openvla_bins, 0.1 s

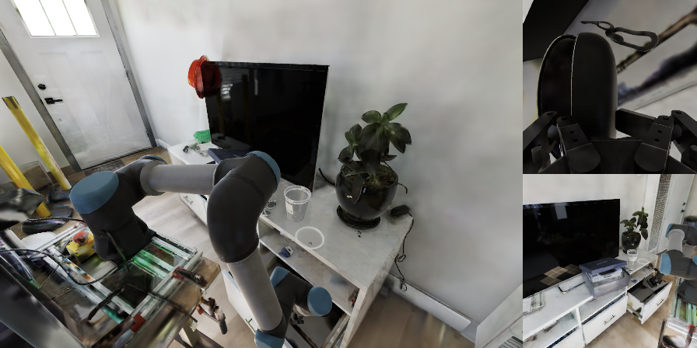R 128 544 869, -17 56 81, 8 83 -55, 4. Camera 1200, -5 -85 -52

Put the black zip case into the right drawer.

126 131 132 129 126 127 1
